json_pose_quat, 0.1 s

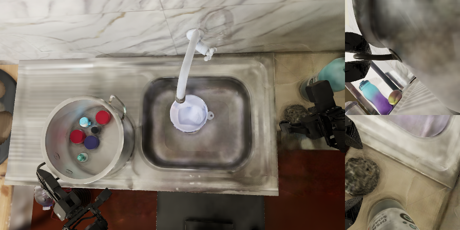R 419 -279 155, 31 15 -94, 43 -90 0, 89. L 212 537 284, 70 72 4, -51 54 -67, 9. Camera 297 6 1008, 14 15 -98, 2 -99 -14
{"right": {"position": [0.419, -0.279, 0.155], "rotation": [0.040, -0.961, -0.216, -0.169], "gripper": 0.089}, "left": {"position": [0.212, 0.537, 0.284], "rotation": [0.721, -0.479, 0.500, 0.025], "gripper": 0.009}}

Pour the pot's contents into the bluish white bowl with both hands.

{"right": {"position": [0.411, -0.268, 0.204], "rotation": [0.040, -0.942, -0.261, -0.206], "gripper": 0.088}, "left": {"position": [0.213, 0.535, 0.283], "rotation": [0.720, -0.479, 0.501, 0.023], "gripper": 0.000}}
